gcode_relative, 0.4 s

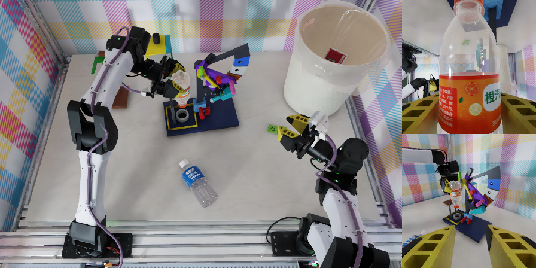R 269 -233 242, 69 72 3, 72 -69 -1, 37. L 446 51 204, -9 -86 -51, 99 -10 -1, 53. Camera -166 -6 948, 50 1 -87, -1 -100 -1

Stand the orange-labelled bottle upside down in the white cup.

T1 G91 G1 X0.0 Y0.0 Z0.4 A0.0 B0.0 C0.0 S36.8
T2 G91 G1 X-1.6 Y6.0 Z-31.4 A-1.2 B-0.3 C-0.1 S46.1
